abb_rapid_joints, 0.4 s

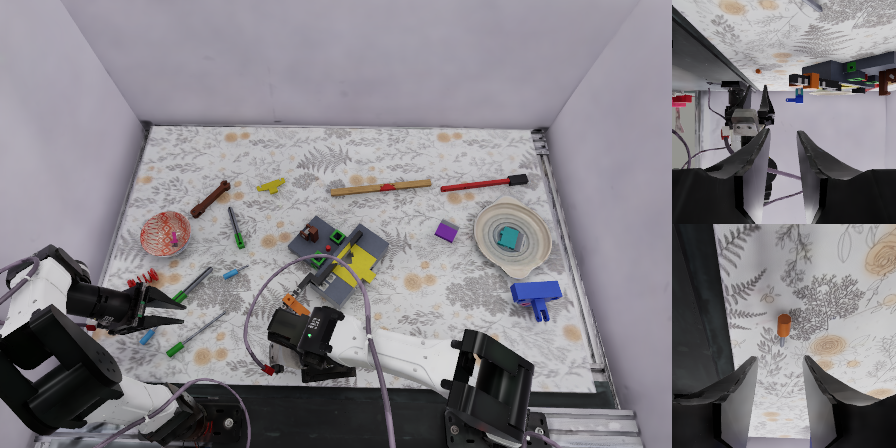R joints 70 112 81 -60 -1 -27, 125 -2 54, -1 -1 -100, 99 13 -1, 36. L joints 41 96 62 -85 29 -42, 187 332 131, 1 -64 -77, 100 2 0, 23. Camera -5 10 909, 46 2 -89, 2 -100 0
T_ROB_R: MoveAbsJ [70.1,111.9,80.8,-59.8,-0.8,-27.4], vmax, fine, tool0;
T_ROB_R: g_MoveTo 36.1;
T_ROB_L: MoveAbsJ [41.0,96.1,62.2,-84.9,28.8,-42.4], vmax, fine, tool0;
T_ROB_L: g_MoveTo 22.5;

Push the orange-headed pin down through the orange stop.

T_ROB_R: MoveAbsJ [69.3,113.3,77.5,-54.6,-0.8,-24.1], vmax, fine, tool0;
T_ROB_R: g_MoveTo 35.3;
T_ROB_L: g_MoveTo 22.8;
